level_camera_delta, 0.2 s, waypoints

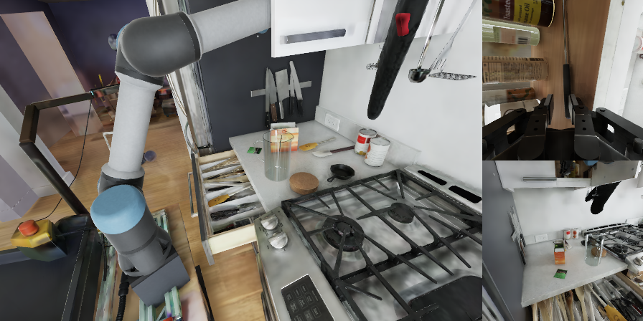R 320 -30 879, 83 48 27, -43 88 -22, 21. Camera 553, -5 55 84, 100 9 0

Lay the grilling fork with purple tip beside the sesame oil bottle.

R501499501500500500505
